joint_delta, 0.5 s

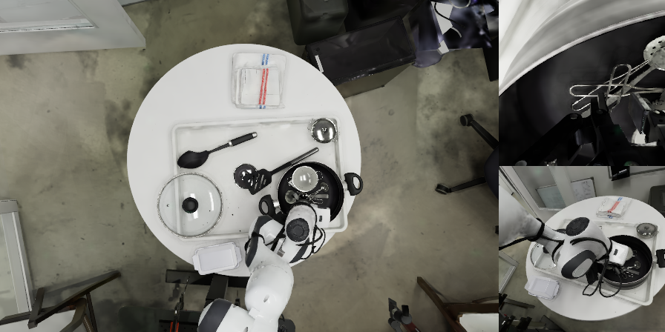R joints -22 65 -7 -97 1 179 21, 596 -341 51, 22 -22 -95, 71 71 0, 28. Camera 650 -115 1526, 4 0 -100, 8 -100 0

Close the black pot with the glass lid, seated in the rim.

R514440494441501496504499
